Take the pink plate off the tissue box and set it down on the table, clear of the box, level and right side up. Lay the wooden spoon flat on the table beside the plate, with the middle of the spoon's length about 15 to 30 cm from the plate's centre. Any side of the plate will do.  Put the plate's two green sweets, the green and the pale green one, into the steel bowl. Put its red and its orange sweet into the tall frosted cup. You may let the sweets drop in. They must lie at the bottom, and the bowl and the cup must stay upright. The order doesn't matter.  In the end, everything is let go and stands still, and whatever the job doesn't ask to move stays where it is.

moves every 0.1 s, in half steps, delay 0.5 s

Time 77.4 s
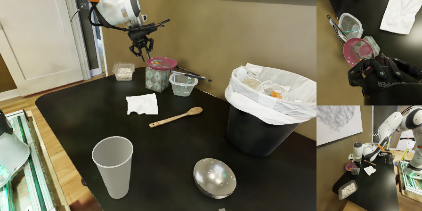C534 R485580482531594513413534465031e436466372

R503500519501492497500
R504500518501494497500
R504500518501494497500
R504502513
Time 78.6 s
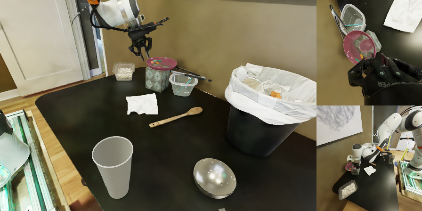C534 R484581487533593516417537458031e435468375

hold
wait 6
R504516500500500500493
R511530504500500500493
R514540506500500500494
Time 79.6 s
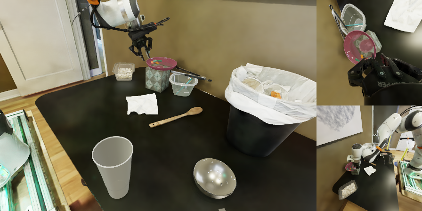C534 R484581487532593516417536458031e436468375

R514534506
R514532511
R515526513
R513522513
R515520513
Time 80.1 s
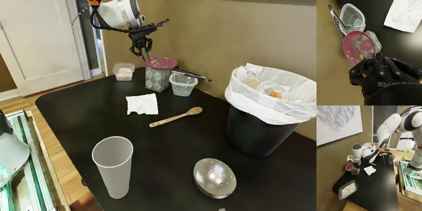C534 R484582487532593516416536458024e436469375

R513516513
R515516513
R515518513
R515516513
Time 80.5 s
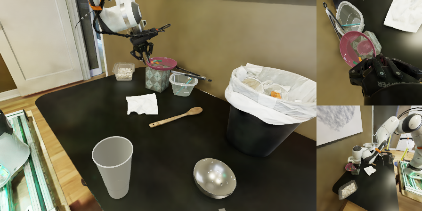C534 R485587487531594516416535459023e437471376

R514512511
R512508510
R511504508
R511502508500496496500
